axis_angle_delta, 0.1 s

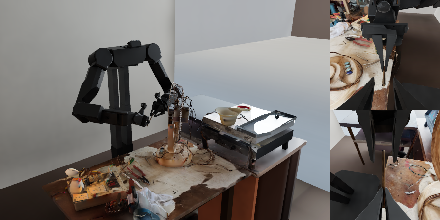R 312 -69 172, -17 86 -48, 98 19 -1, 4. L 302 -17 206, 17 -89 -43, -98 -19 0, 30. Camera 1717 -1164 904, -70 62 -34, 66 75 0

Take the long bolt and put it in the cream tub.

right position: 0.0 0.0 0.0; gripper: 0.0
left position: 0.1 -0.6 -0.5; rotation: -0.64 -0.27 0.72 0.3; gripper: 3.1
